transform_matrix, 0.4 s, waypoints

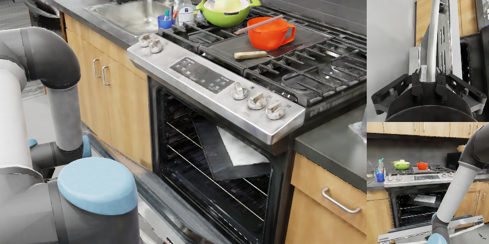R 451 415 -268, 87 -10 -48, 45 -24 86, 41. Camera -404 -338 649, 77 36 -52, 43 -90 0
matrix: 0.199 0.448 0.871 0.451 0.966 -0.241 -0.097 0.415 0.167 0.861 -0.481 -0.268; gripper: 0.041

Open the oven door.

matrix: 0.190 0.413 0.891 0.434 0.970 -0.221 -0.105 0.423 0.154 0.884 -0.442 -0.289
